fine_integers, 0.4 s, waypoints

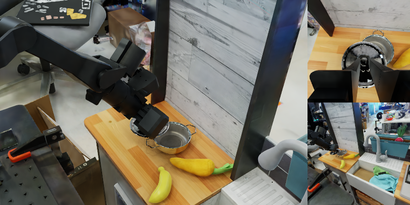R 581 180 79, 58 8 -81, 13 -99 0, 13. Camera 255 -375 637, 41 67 -62, 85 -53 0
58122,17977,7874,-29452,-1939,-9525,1337

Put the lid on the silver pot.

59656,16718,8088,-29336,-2059,-9483,545
